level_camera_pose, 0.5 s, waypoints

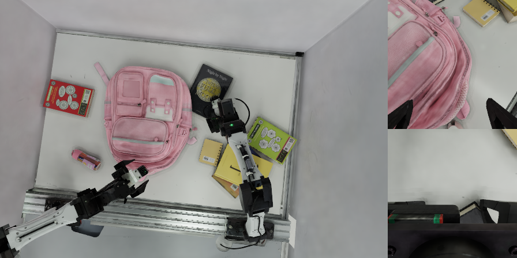R 105 1158 97, -13 96 23, -92 -3 -40, 86. L -227 1034 -125, 49 78 39, 54 8 -84, 96. Camera 1174, -1 100 4, 100 1 0
R526789274487596523408497460086 L443759219549578539554508416096

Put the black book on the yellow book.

R538788283489597523410500457086 L443758219
